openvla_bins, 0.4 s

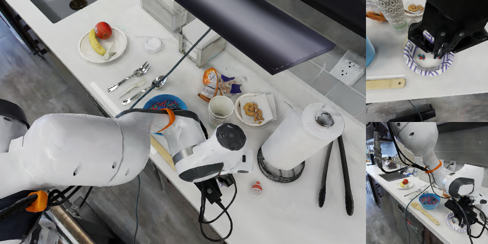R 110 183 854, 1 45 89, 62 70 -36, 14. Camera 876, 0 -45 -89

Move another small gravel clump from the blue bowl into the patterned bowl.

127 128 129 128 128 128 0
